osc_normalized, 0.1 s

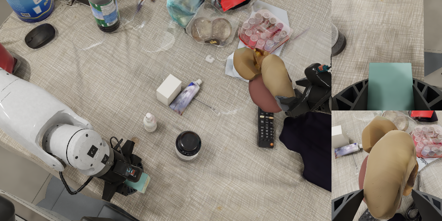R 545 -310 193, 25 51 -82, 89 -45 0, 67. L 193 -64 80, 5 -46 -89, -99 -12 0, 45. Camera 137 -177 951, 28 15 -95, 46 -89 0

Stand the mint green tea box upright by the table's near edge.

[0.000, 0.000, 0.000, 0.000, 0.000, 0.000, 0.43, 0.003, -0.001, -0.048, 0.003, -0.006, -0.009, 0.10]
